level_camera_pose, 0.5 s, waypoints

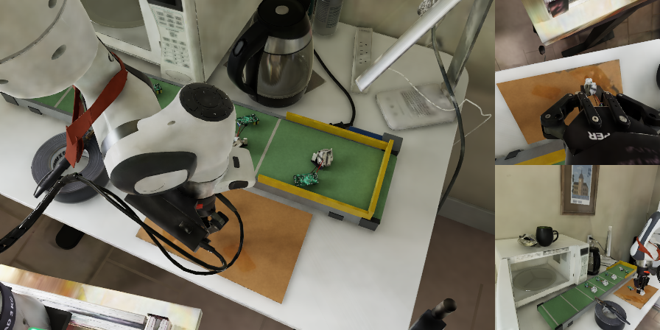R -104 768 345, -16 99 -5, -80 -10 59, 31. Camera 818, 0 85 53, 100 0 0
R474692336484599495420490559031

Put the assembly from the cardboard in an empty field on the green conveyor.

R461683349483599496422489562000
